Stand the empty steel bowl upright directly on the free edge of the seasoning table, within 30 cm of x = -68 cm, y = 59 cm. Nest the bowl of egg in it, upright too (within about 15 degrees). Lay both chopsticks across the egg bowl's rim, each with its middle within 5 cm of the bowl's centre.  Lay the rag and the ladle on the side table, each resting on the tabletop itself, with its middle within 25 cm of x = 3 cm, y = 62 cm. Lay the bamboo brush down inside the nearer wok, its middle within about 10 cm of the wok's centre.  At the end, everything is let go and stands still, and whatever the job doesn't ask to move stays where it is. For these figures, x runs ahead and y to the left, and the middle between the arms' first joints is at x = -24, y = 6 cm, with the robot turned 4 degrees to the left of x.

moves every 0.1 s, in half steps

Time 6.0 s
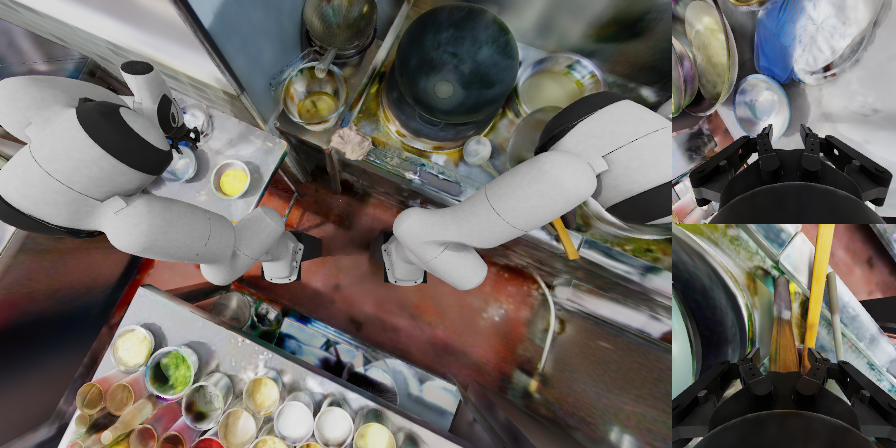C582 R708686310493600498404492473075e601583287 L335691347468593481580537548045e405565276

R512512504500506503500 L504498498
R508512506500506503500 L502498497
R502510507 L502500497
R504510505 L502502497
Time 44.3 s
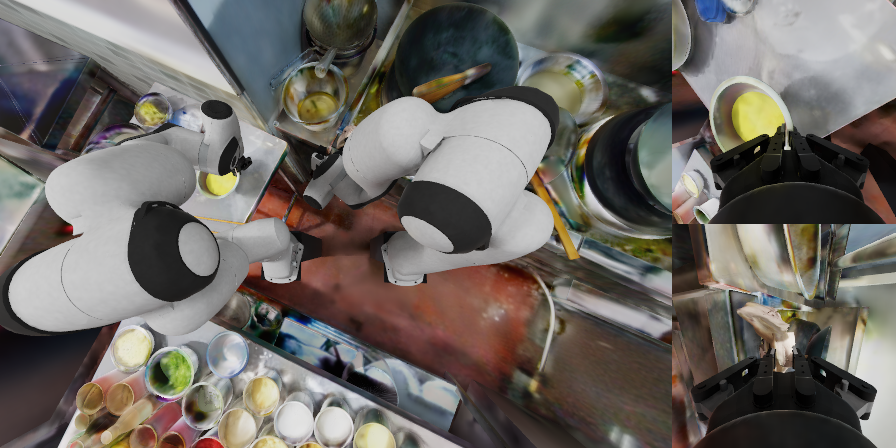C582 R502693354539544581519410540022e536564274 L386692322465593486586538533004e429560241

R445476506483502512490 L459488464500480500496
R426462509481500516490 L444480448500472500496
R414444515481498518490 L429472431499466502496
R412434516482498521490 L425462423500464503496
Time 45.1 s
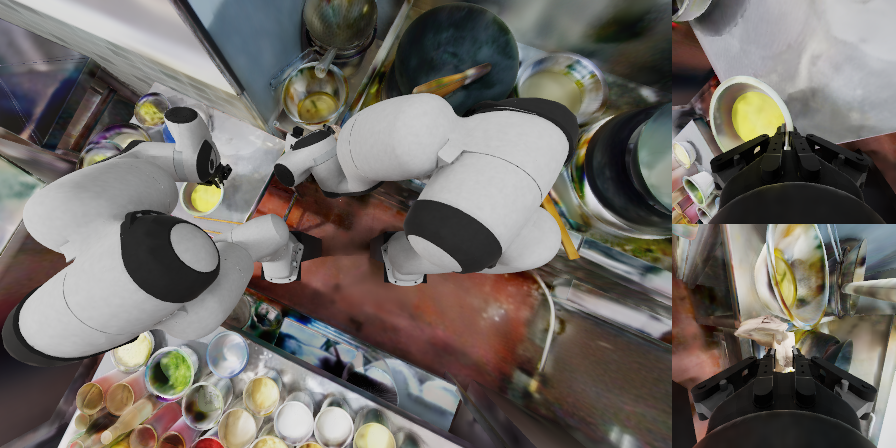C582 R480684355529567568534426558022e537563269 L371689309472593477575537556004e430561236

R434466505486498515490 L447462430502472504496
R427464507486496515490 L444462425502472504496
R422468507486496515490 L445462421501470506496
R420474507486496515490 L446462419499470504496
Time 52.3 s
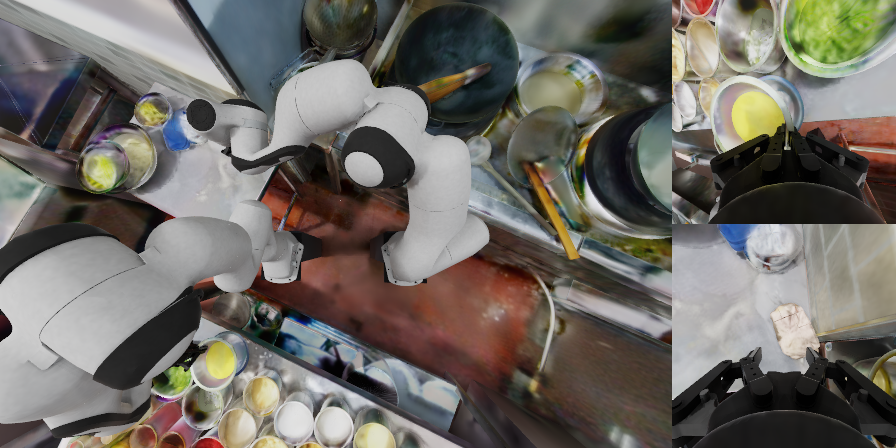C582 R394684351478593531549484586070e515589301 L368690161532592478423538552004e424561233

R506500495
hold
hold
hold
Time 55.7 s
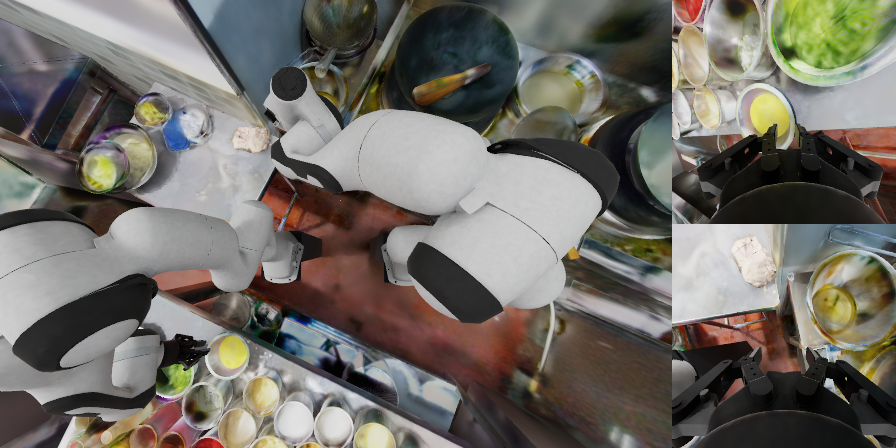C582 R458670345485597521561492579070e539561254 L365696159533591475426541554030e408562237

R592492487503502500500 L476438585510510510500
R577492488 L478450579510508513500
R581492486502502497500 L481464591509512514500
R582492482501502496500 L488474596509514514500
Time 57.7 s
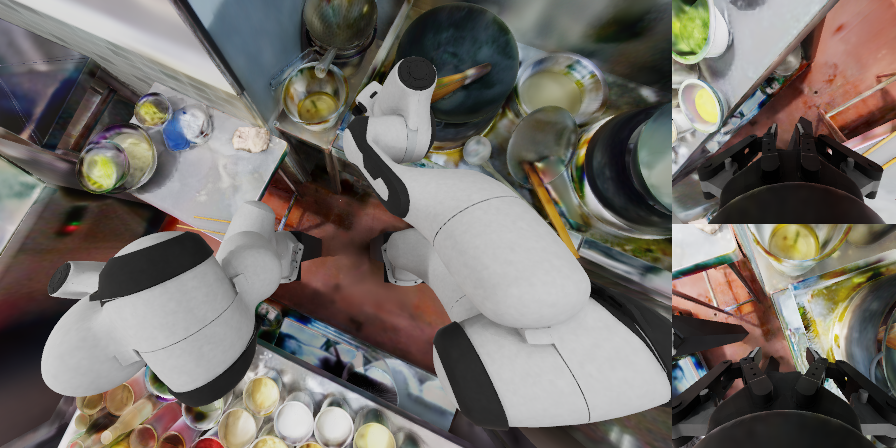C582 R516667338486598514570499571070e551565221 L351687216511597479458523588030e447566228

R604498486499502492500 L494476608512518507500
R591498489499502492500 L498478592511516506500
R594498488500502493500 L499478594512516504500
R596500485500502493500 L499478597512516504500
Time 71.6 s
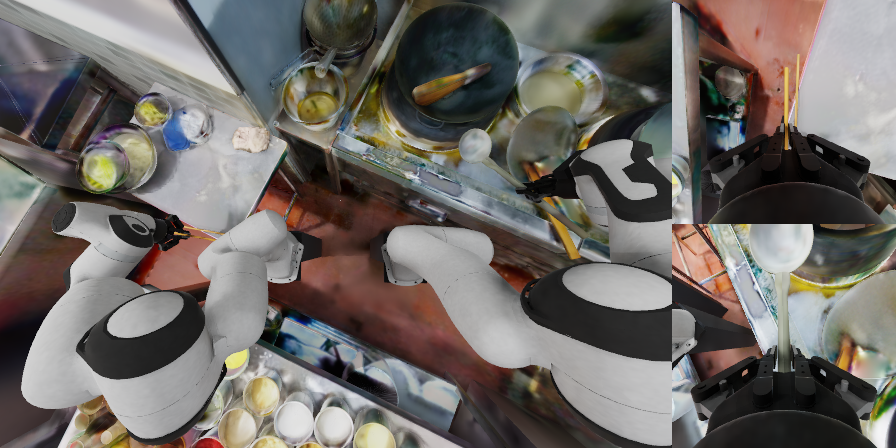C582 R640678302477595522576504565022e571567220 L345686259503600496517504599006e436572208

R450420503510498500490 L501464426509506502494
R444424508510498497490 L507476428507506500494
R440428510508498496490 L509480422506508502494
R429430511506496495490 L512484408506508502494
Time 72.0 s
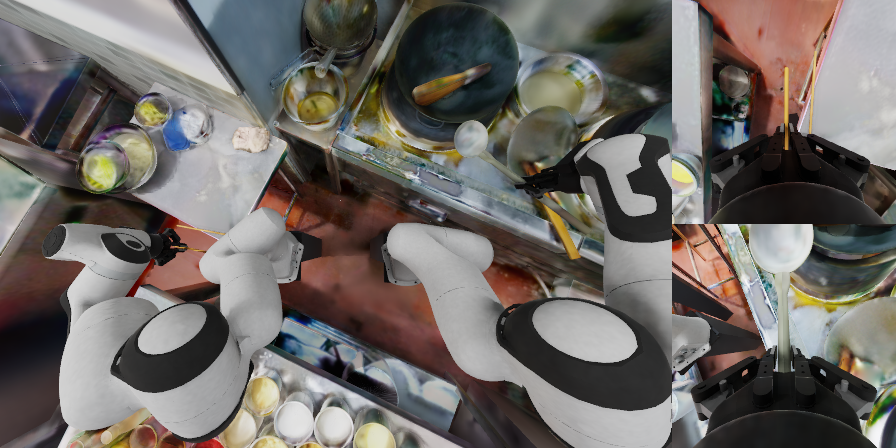C582 R632669304475594523574503568022e565570212 L345685248503600496518503598006e445576205

R440440510504498495490 L510482420506506502494
R436446515505498494490 L516482419508506503494
R434454518505498494490 L520480417508506503494
R423456522504496495490 L523480410506508502494
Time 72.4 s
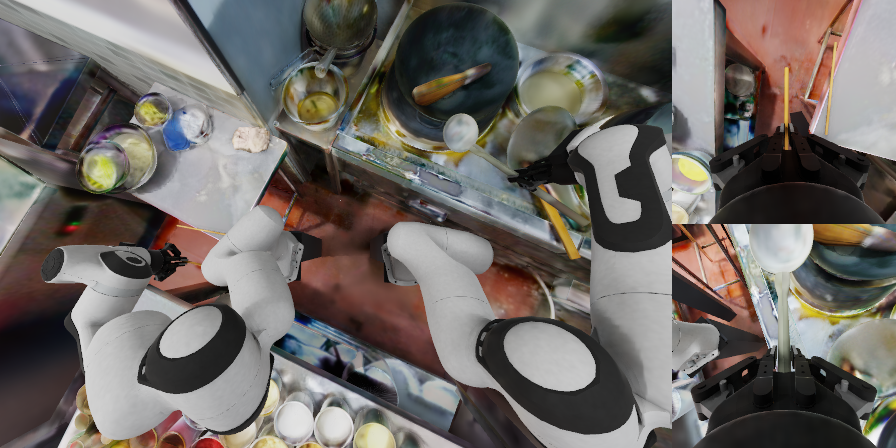C582 R622663308474594522571503571022e561573207 L347685235504600496520503598006e452579205

R434462518505498496490 L522480424508506503494
R430466523505498496490e490544440 L525482424506506505494
R427468530507500498490 L528482421506508505494
R417468537507498498490 L534484413506508505494
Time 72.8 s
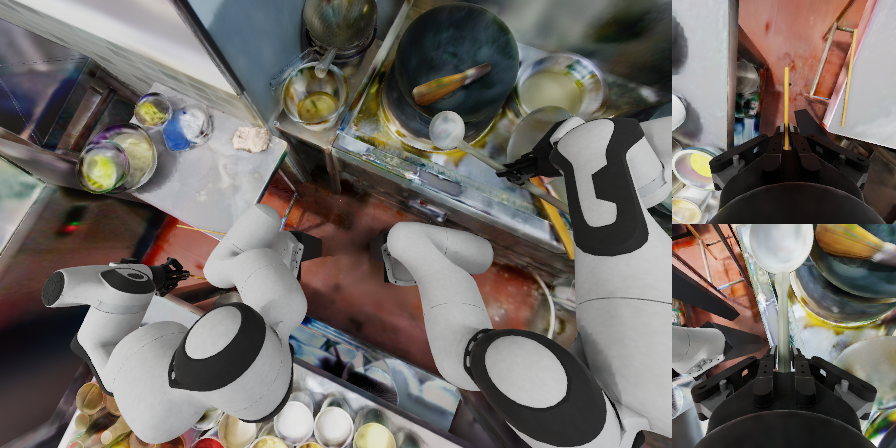C582 R612660311474595520568503574022e560575203 L350685223504600496521503598006e459583205

R428470536508500499490 L528482426506506505494
R423470539508498499490 L531482426506506505494
R421470541508500499490 L533482423506508505494
R415468546508498499490 L537484415506508505494
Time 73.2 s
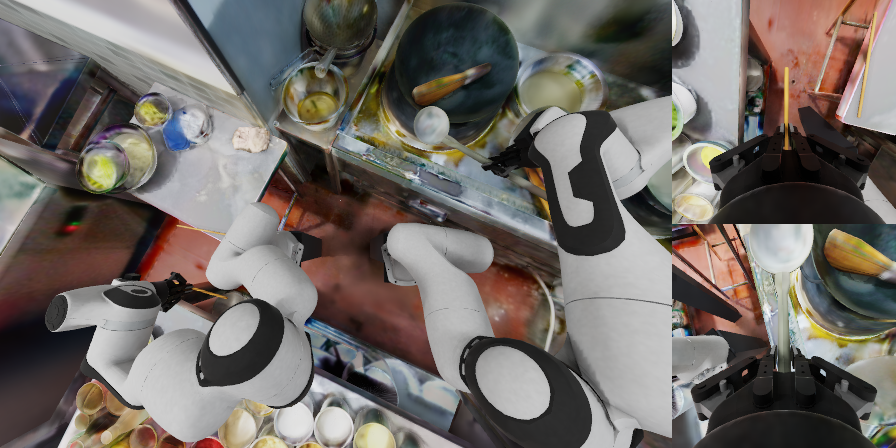C582 R601659316474595519565503576022e560576202 L355684212504600496523503597006e466586207

R429470541508500499490 L530484427506506505494
R426472542508500499490 L531484426506506505494
R425472543508500499490 L533484423506506505494
R417472547510500500490e535526474 L537484415506508505494
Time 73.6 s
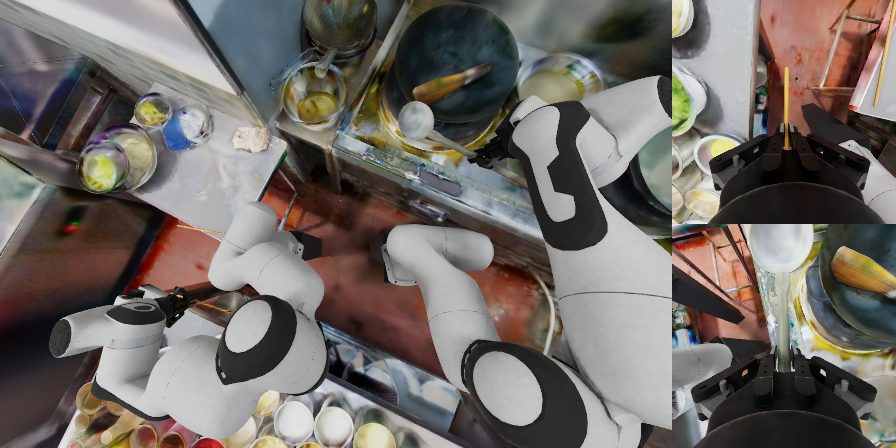C582 R590658322473595517562504579022e562576202 L359684200504600497524502597006e472589209

R429472541510500500490e535526474 L533484427506506505494
R424474541510500500490 L534484425505506506494
R418476538510500500490 L535484424505508506494
R413476539510500500490 L538486416505508506494
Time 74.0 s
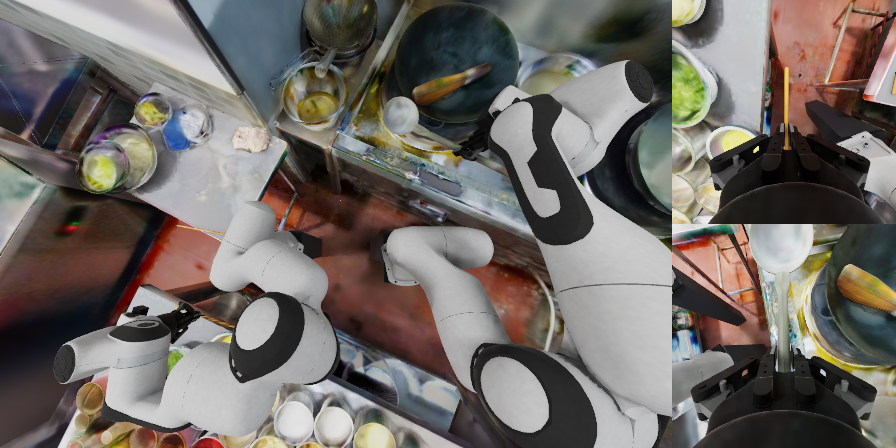C582 R579657327472595516559504581022e565576203 L364684189504600497526502597006e475591211

R425478533510500500490 L533486430505508506494
R423482532510500500490 L534486425505506506494
R421484531510500500490 L535486424505508506494
R413486532509500502490 L537486415504508505494
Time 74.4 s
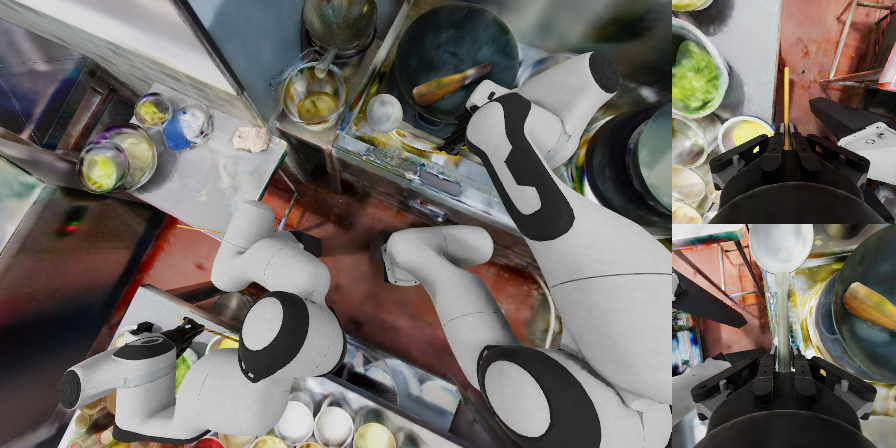C582 R568657331472595516556503583022e568576204 L369684177504600497528502596006e477592212

R425486529509502502490 L531486429505506506494
R424490528509502502490 L534488425505506506494
R421494528509502502490 L536488422505508506494
R413498529507500500490e540498517 L540488415506508505494
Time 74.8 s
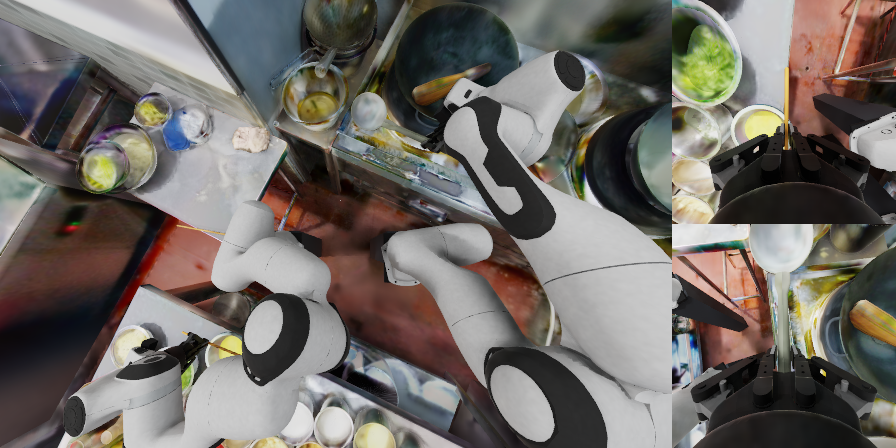C582 R556658333471594517554502584022e571575206 L373684166504600497529502596006e478593212

R427498527506500502490e536496519 L534488428506506505494
R422500527 L534488425505506506494
R418502528506502502490 L533490423505508506494
R413506529504502501490 L537490415504508505494
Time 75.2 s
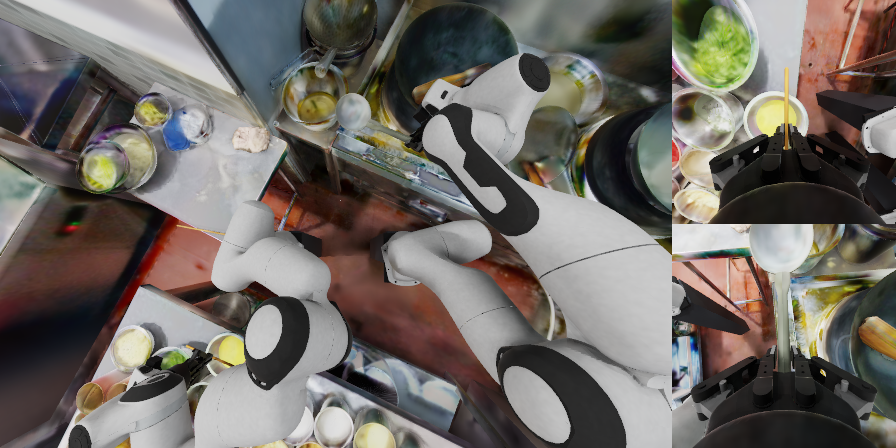C582 R544660335469594517552502586022e574574209 L379684155504600497530501595006e479594212

R427504527 L530492427505508506494
R422506527504500501490 L521492443506506505494
R420504530 L511492458506506505494
R415504529506500502490 L506494469505506504494
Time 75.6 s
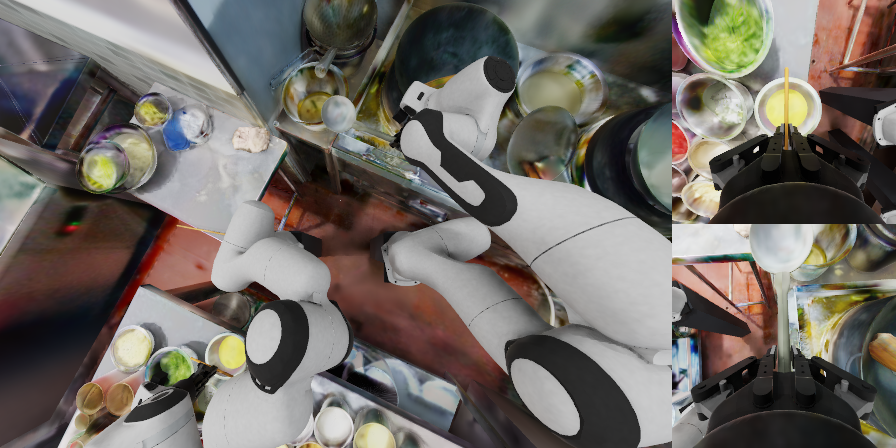C582 R533663337469594516549502587022e575570215 L383684146504600497531501595006e479595211

R424502528 L504494475505508504494
R432500524506500502490 L502494484505506504494
R444496525 L501494488505506506494
R452492524505502504490 L500494493505506506494
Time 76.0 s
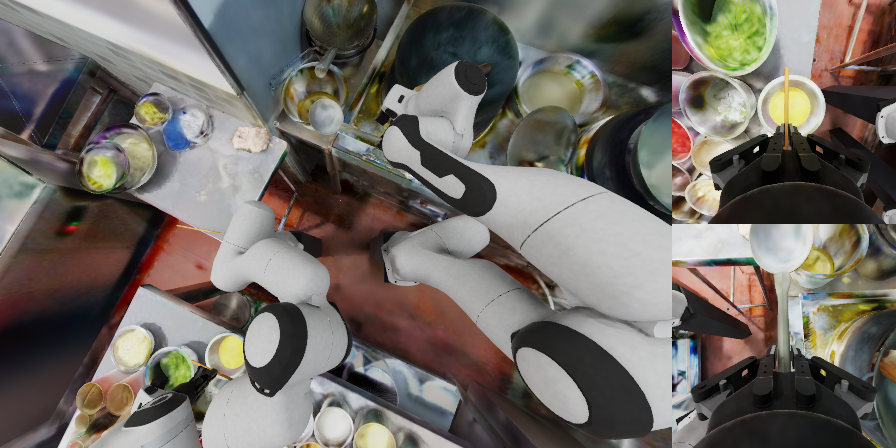C582 R523666338468594515547501588022e575567222 L383683144504600497532501595006e479595210

R459488524505504504490 L499494494505506506494
R464484525505504504490 L499494494505506506494
R466482525506504502490 L499494494505504506494
R469480524506504502490 L498494496505504506494
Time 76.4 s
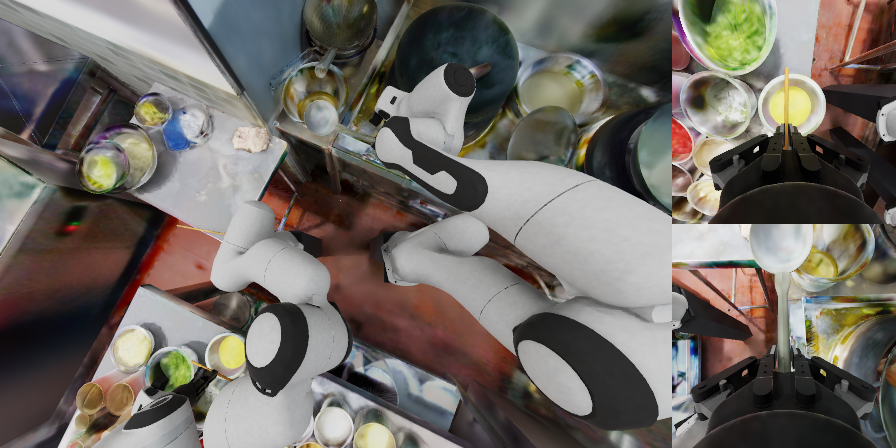C582 R519667339468593515546502589022e575566225 L384683143504600498533501594006e479596210

R469480524506504502490 L496496499504502505494
R469480524505504504490 L493498502
R472480524505506504490 L495500504
R478478523503506502490
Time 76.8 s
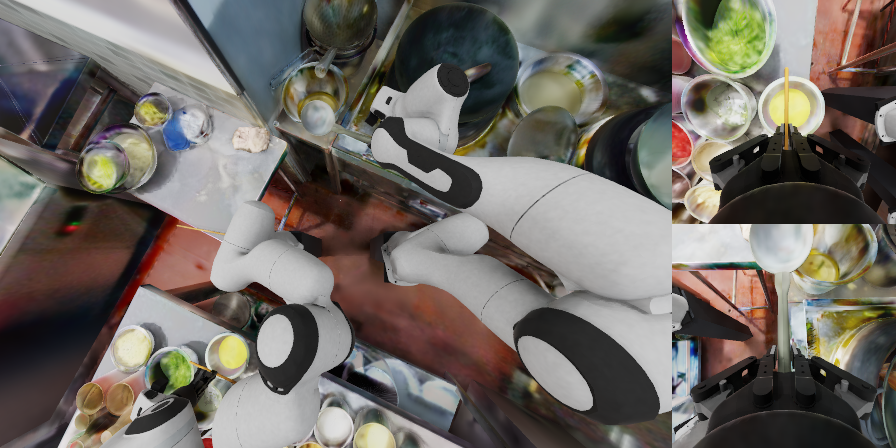C582 R517668339468593515546502589022e574565227 L383683143501600500534500594006e481599209

R482478521504506501490
R484476521506506502490
R487476520506506502490
R488476519506506502490
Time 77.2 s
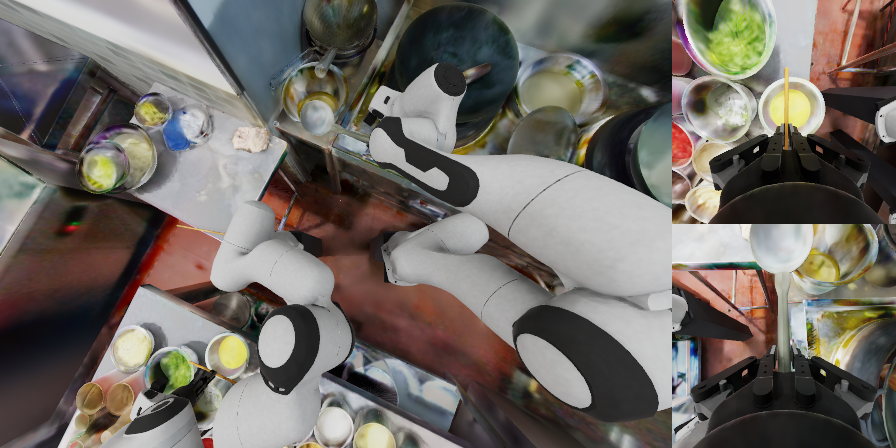C582 R516668340468594515546502589022e574565228 L383683143501600500534500594006e481600209

R488476519506506502490
R491478516505504504490
R493484510
R499492504
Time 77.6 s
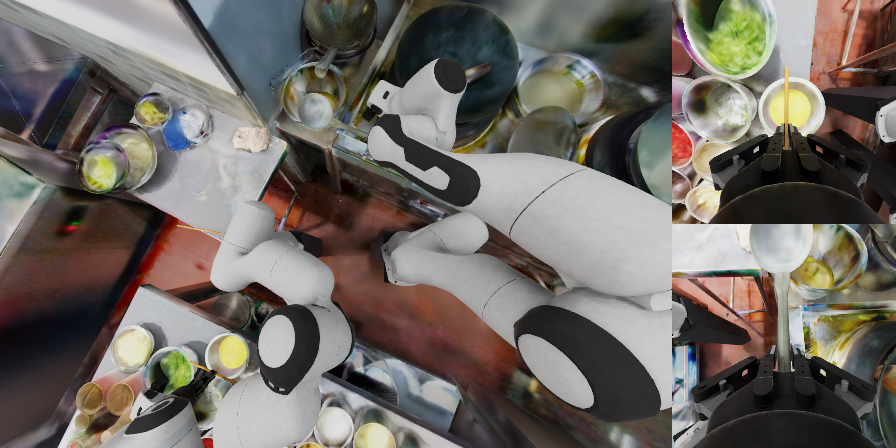C582 R514665342467593518548500588022e574565228 L383683143501600499534500594006e481600209

hold
R504502498
R504502498
R504502498
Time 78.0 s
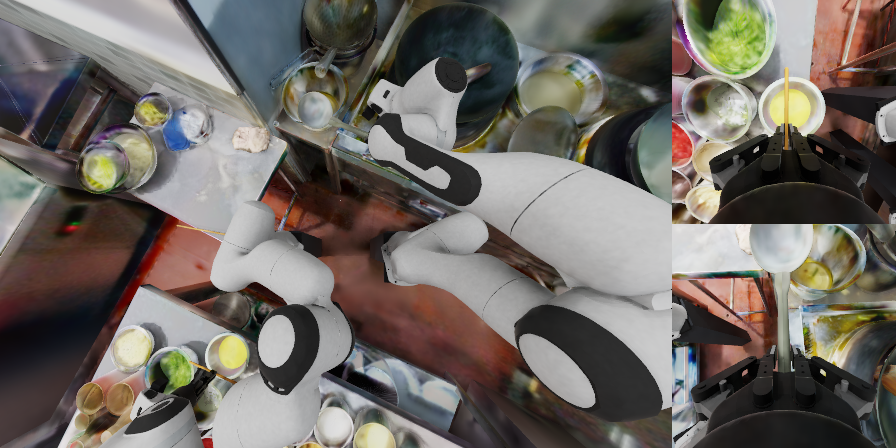C582 R514665342467593518549501587022e574565228 L383683143501600499534500594006e481599209

R504502498
R502502497
hold
hold
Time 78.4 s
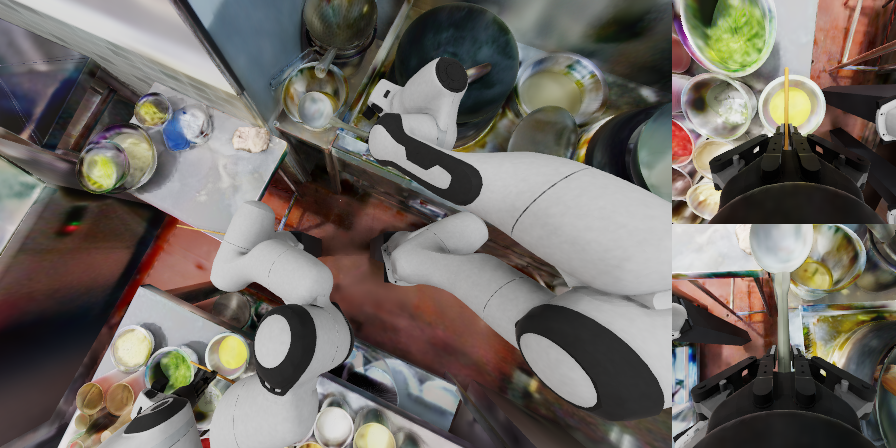C582 R514665342467593518548501587022e574565229 L384683143503600499534500594006e480598209

hold
L496500502
L496500502
L496500502
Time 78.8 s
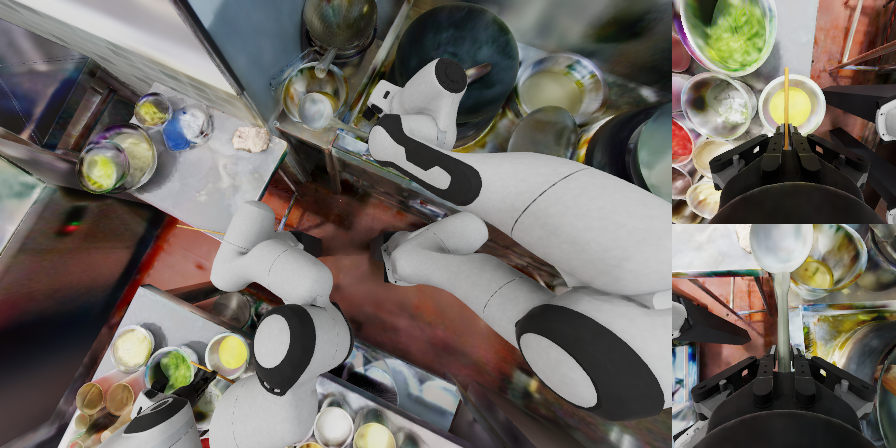C582 R515665342467593518548501588022e574565229 L384683143503600499534500594006e480598209

L496500502
L496500502
L496500502
L488512506502500504494
L481526508
L469552511504500505494
L459576514505500506494
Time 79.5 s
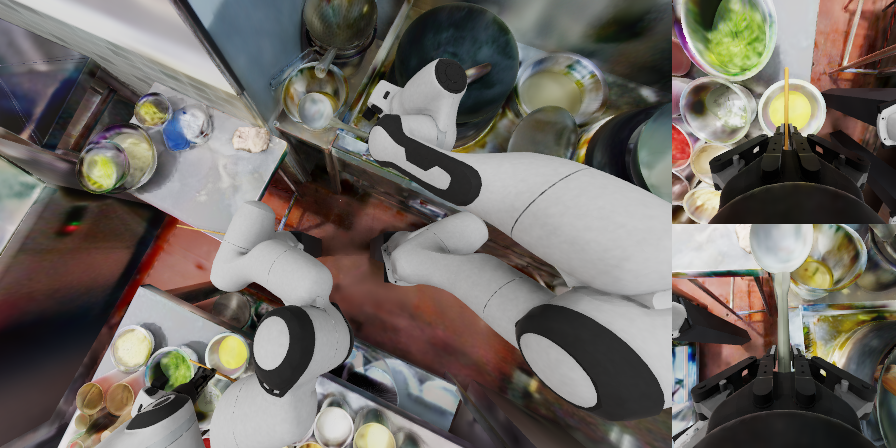C582 R515665342467593518548500588022e575565229 L381686144501600499533500594006e480599208

L453594512504502505494
L463574509
L474562505
L484548501
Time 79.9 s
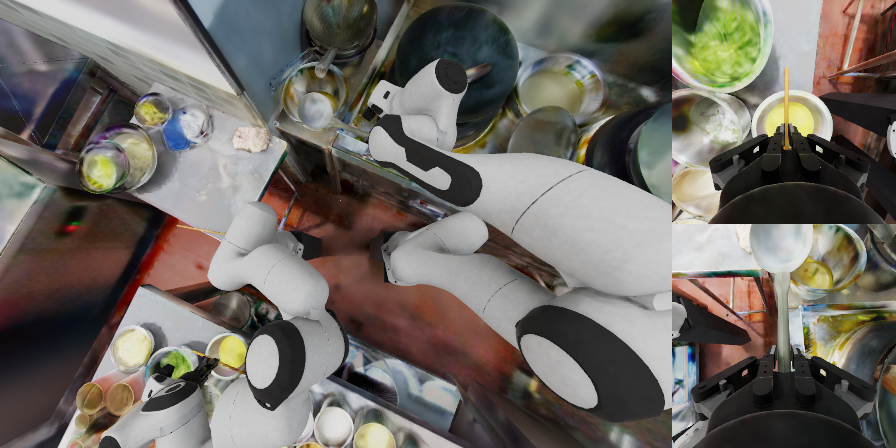C582 R515665342467593518548500588022e575565228 L376696146499600501534499594006e477601203

L492540494
L496538495
L495530496
L494520498
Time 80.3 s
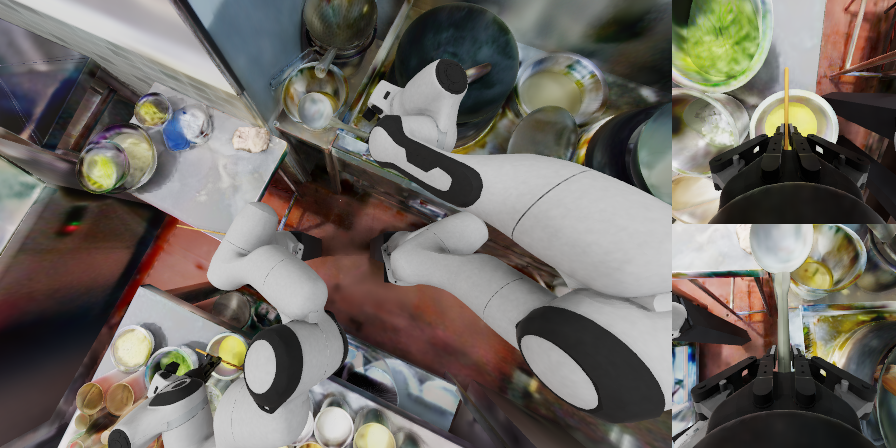C582 R515665342467593518548500588022e575565228 L377700146499600501534499594006e476602201

L491514498
L491510498
L491510498500500503514
L491510498500500503512
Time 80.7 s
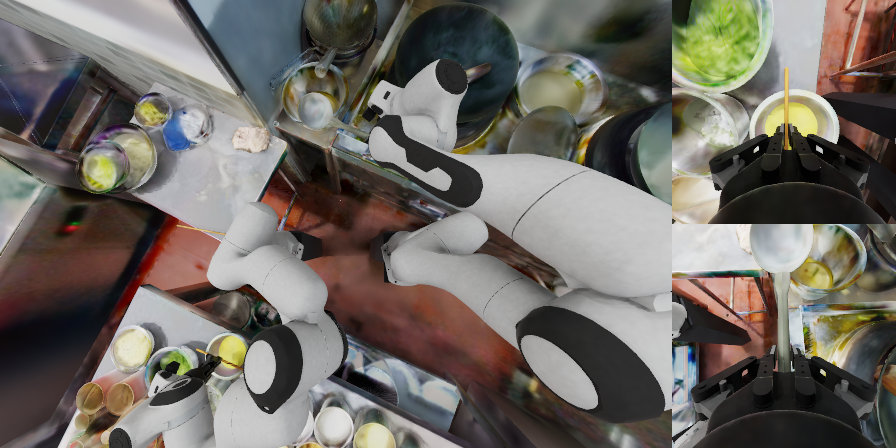C582 R515665342467593518548500588022e575565228 L376700146500600500534500594011e476602201

L493510500500500503512
L493508500
L494506501
L494502501
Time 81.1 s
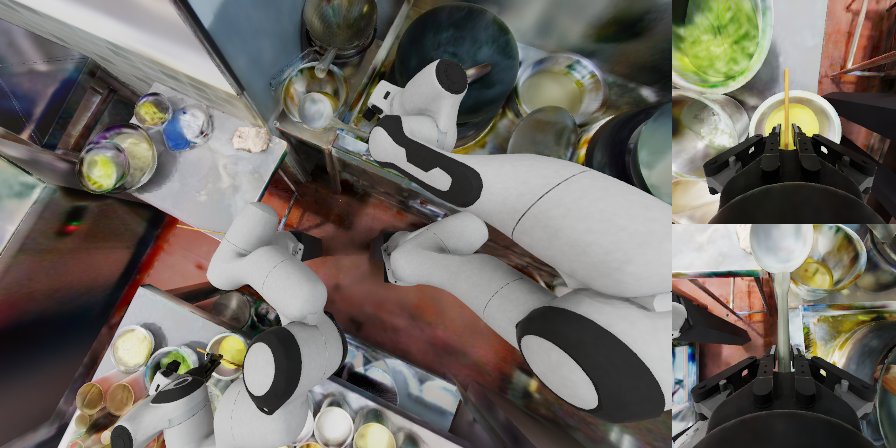C582 R515665342467593518548500588022e575565228 L376702146500600500534500594018e476602201

hold
hold
hold
L502498497
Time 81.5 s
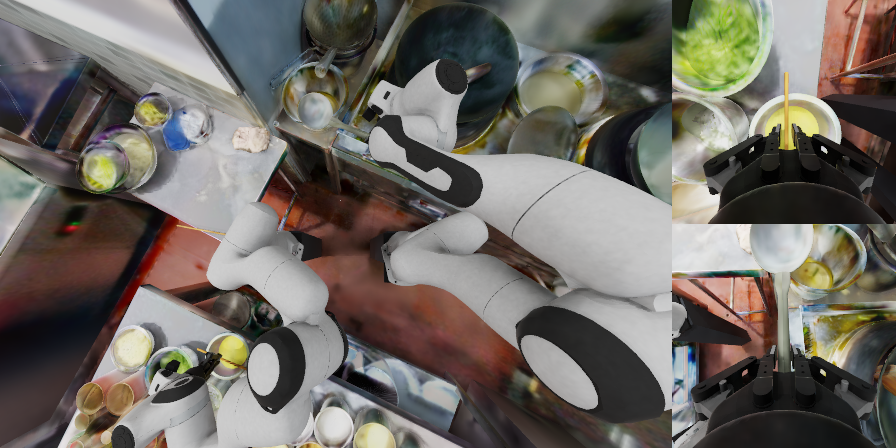C582 R515665342467593518548500588022e575565228 L375702146498600501534500594018e477604200

L505498496
L506480495
L505464496
L496438532
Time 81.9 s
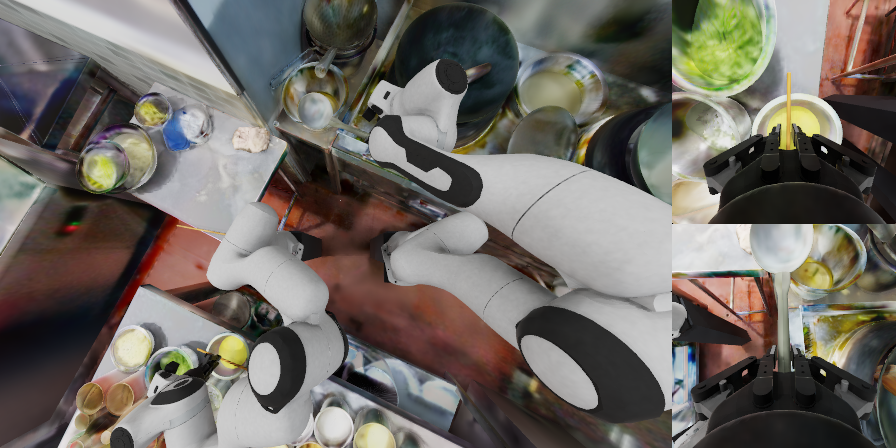C582 R515665342467593518548500588022e575565228 L374700145497600500533501594018e477603201

L484418571501498498500
L478430602
L478452622504496495500
L484480628505496494500
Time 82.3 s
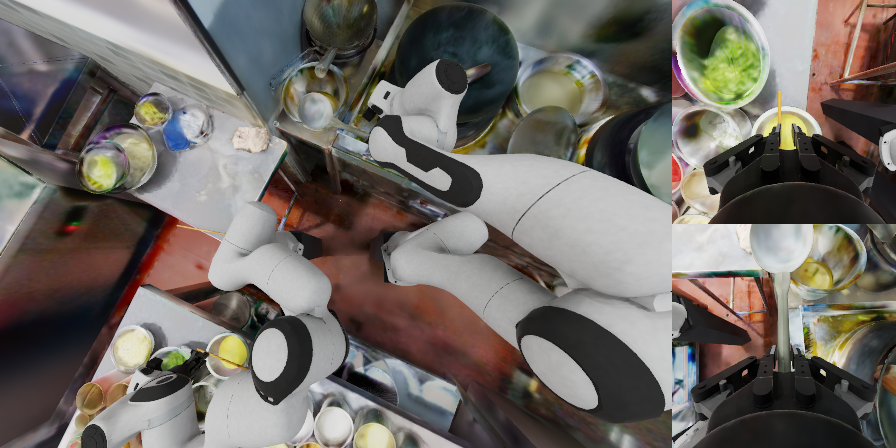C582 R515665342467593518548500588022e575565228 L369690154495600498532504595018e478601204

L494496608508496493500
L496500605508498493500
L494498604505496494500
L491494611505496494500
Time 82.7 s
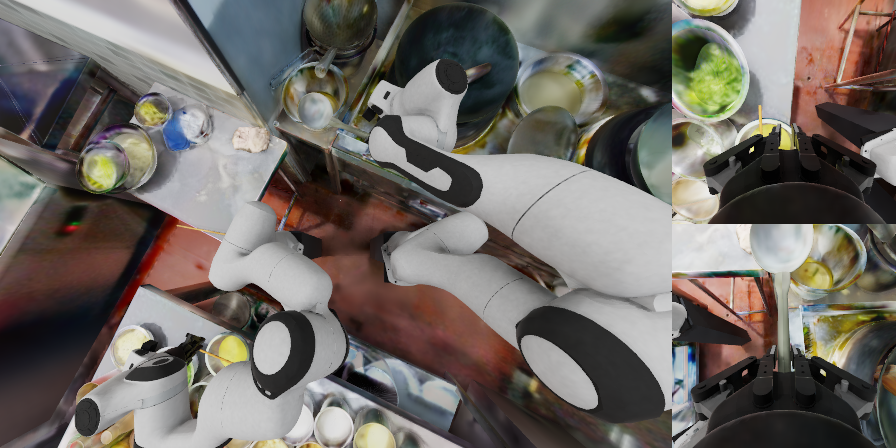C582 R515665342467593518548500588022e575565228 L365689167496600498530503595018e479600206

L494496598505496494500
L493496602505498494500
L492498604505496494500
L490498610505496494500
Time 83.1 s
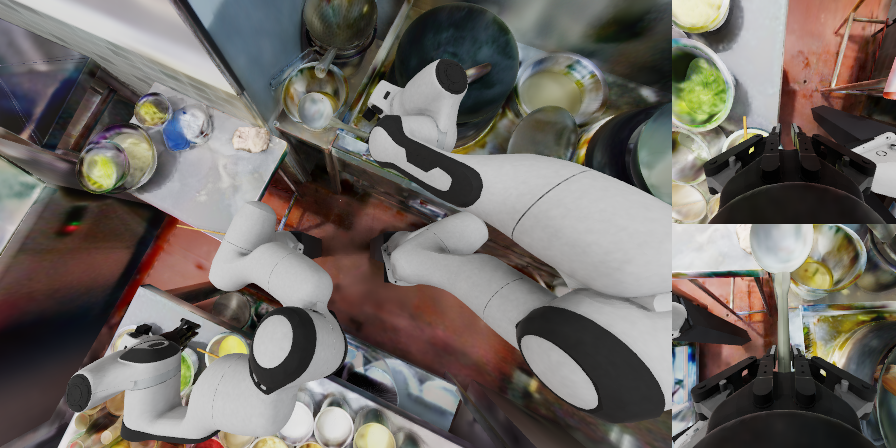C582 R515665342467593518548500588022e575565228 L362687179496600498529503596018e478598206

L494502598505496494500
L492504600505496494500
L490504603505496494500
L484504611506496492500
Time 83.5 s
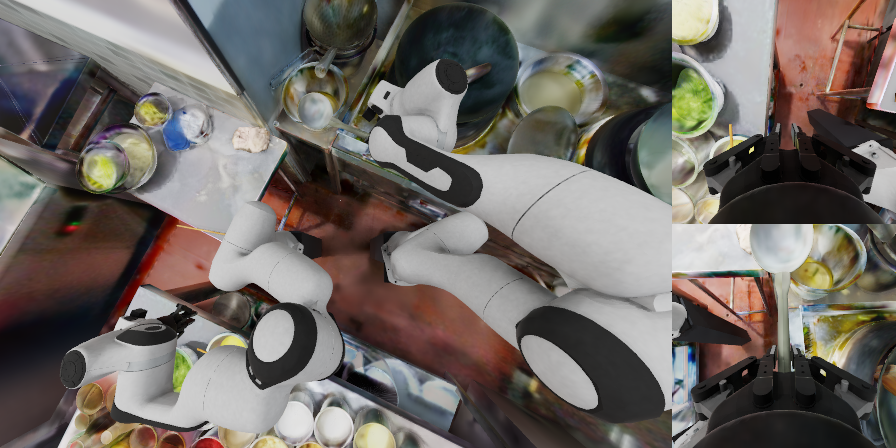C582 R515665342467593518548500588022e575565228 L358685190495600498527503596018e478597207

L488506599504498491500
L484506601504498491500
L484508604504498491500
L481508611504496491500
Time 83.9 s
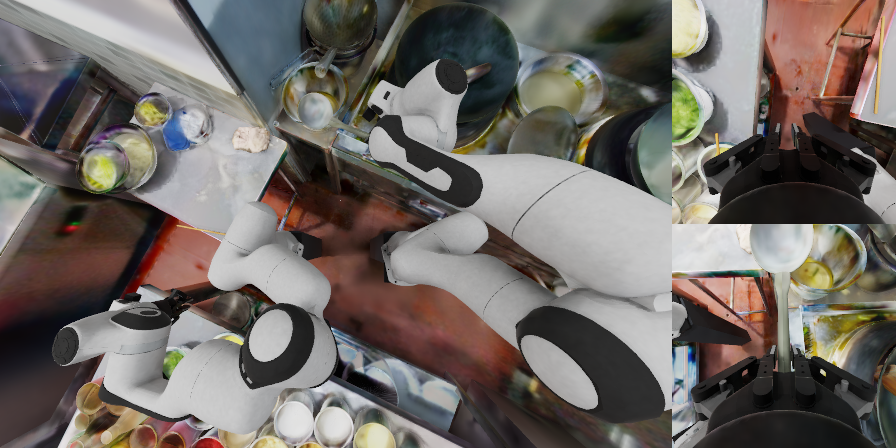C582 R515665342467593518548500588022e575565228 L354683202494600499525502597018e475596205

L489510597503498490500
L491512598501498488500
L491514598501498488500
L489514607502496487500
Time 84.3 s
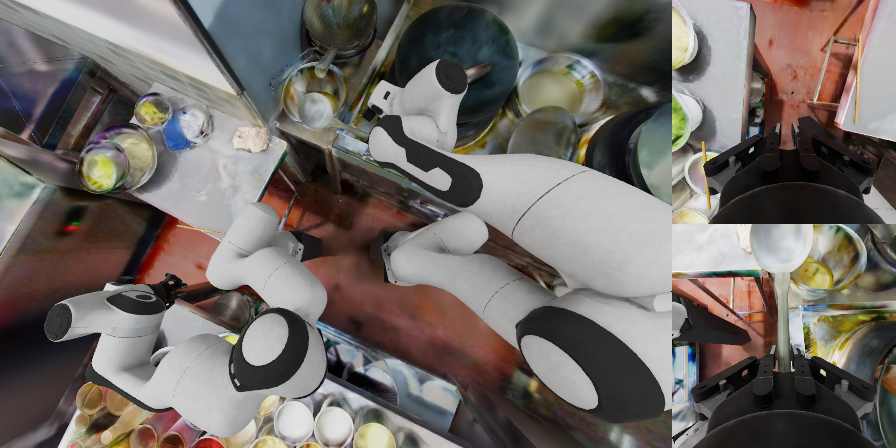C582 R515665342467593518548500588022e575565228 L350681215493600500524501597018e471594203

L494516591501496486500
L494518594499496484500
L495520596498496486500
L494520604498496486500
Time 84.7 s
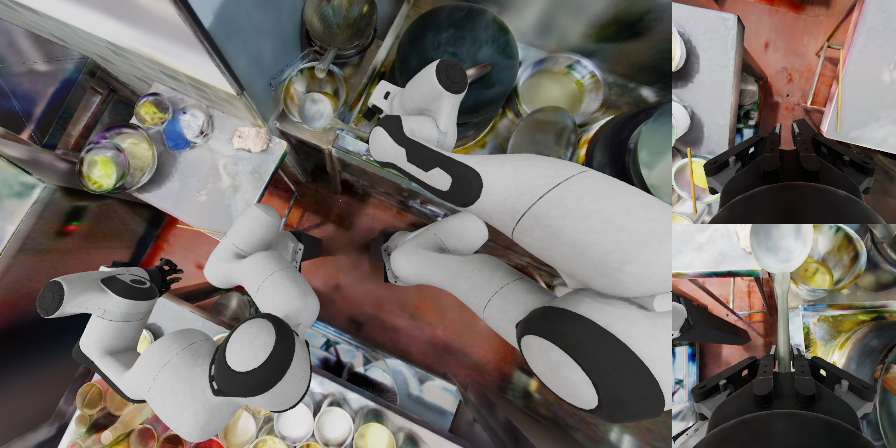C582 R515665342467593518548500588022e575565228 L346680227493600501522500598018e465591200

L500522590498498486500
L501524591498498486500
L504526594498496486500
L506526602498496486500
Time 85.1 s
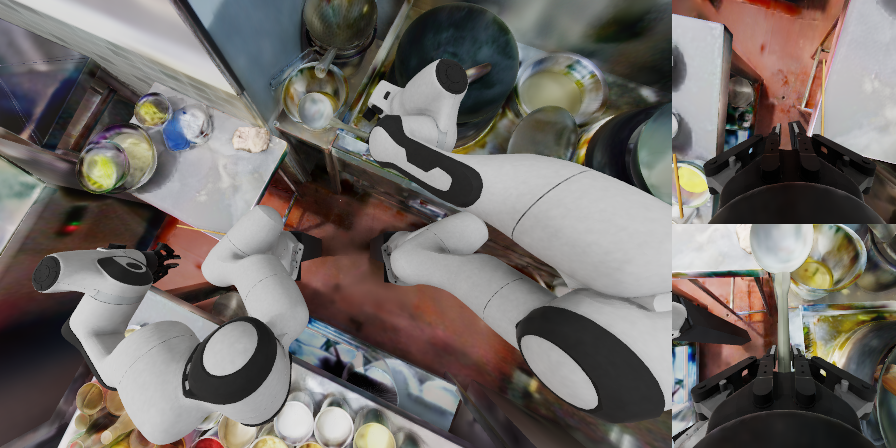C582 R515665342467593518548500588022e575565228 L344679239493600502521500598018e457587199

L509526587496496485500
L515536589496496485505
L520546590495496486505
L523552592495494486505
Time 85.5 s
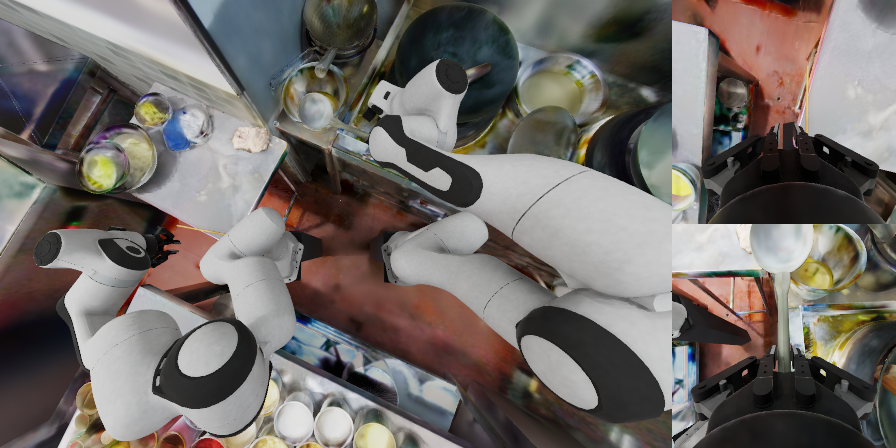C582 R515665342467593518548500588022e575565228 L342679252493600502520499598023e450583199

L527554581495496486500
L532558567494496485510
L531560551494496485510
L533560540495496486509
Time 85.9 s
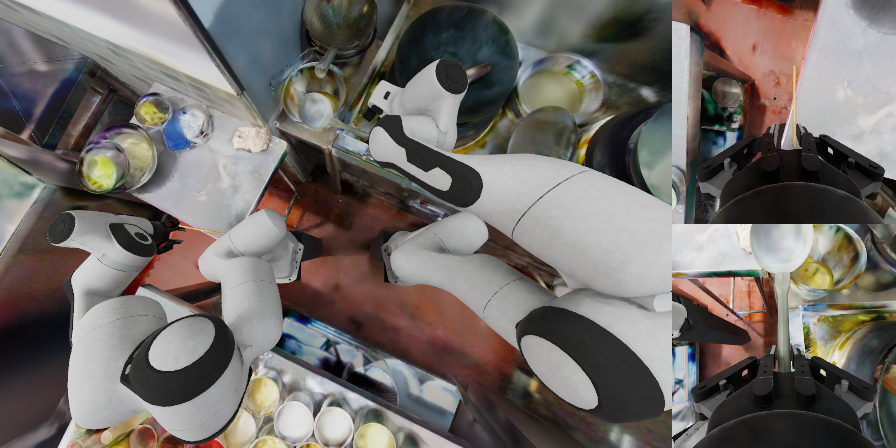C582 R515665342467593518548500588022e575565228 L343683261494600502519499598033e443579201

L533558533495496486500e448458539
L532554527495496486500e453464535
L532550524497496488500
L529548522497496488500
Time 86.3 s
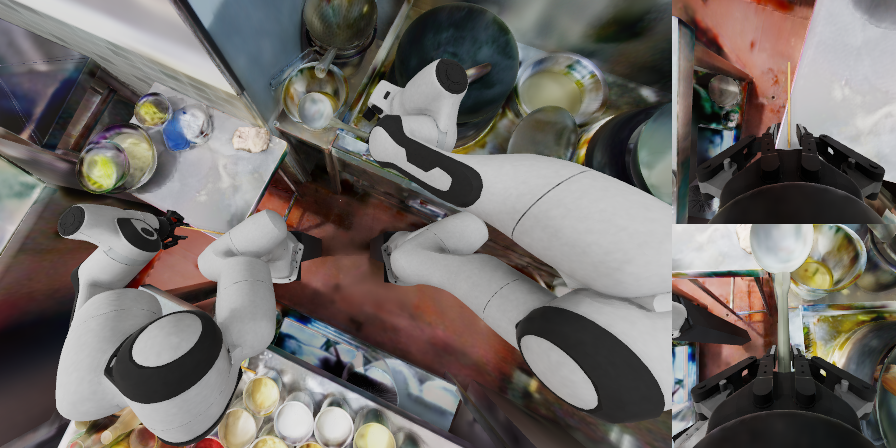C582 R515665342467593518548500588022e575565228 L345686265495600502518499598033e439577202

L528548519496496489500
L528550516496498489500
L528548513494498491500
L526546509493498490500
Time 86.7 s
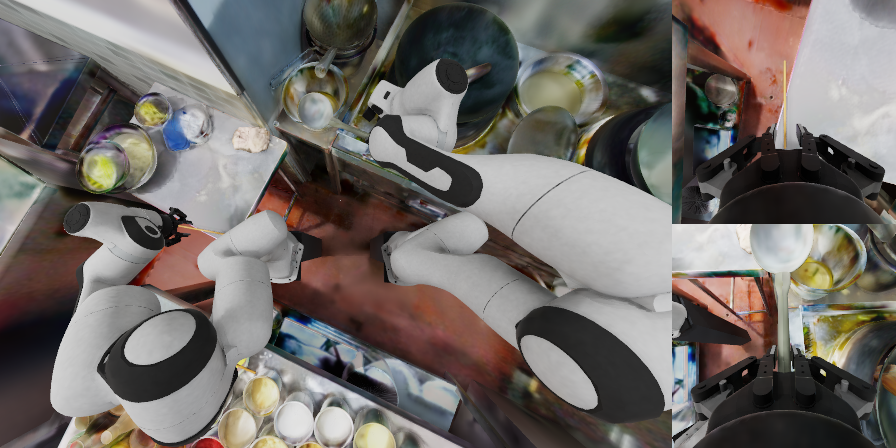C582 R515665342467593518548500588022e575565228 L346687267495600503517498598033e438576203

L525542504493498490500
L522538501493498490500e468476529
L520536500494498491500
L520536500494498491500
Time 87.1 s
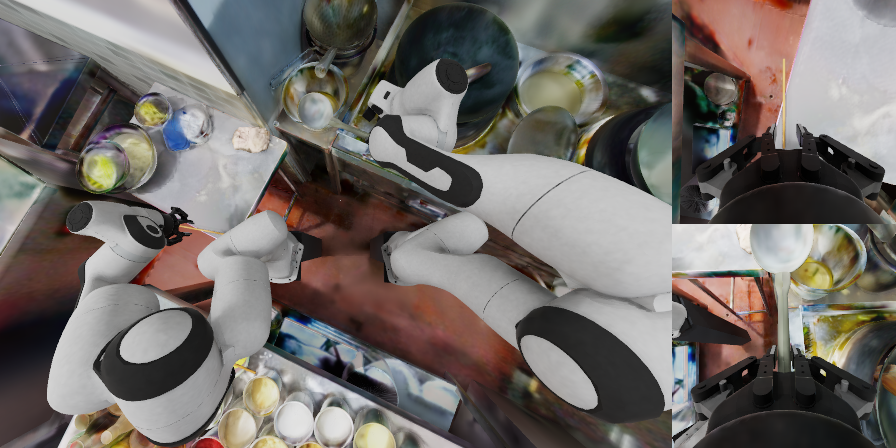C582 R515665342467593518548500588022e575565228 L346688268496600503517498599033e436576203

L518534499494498491500
L517532498493500492500
L515526496493500492500
L511518496494500495500
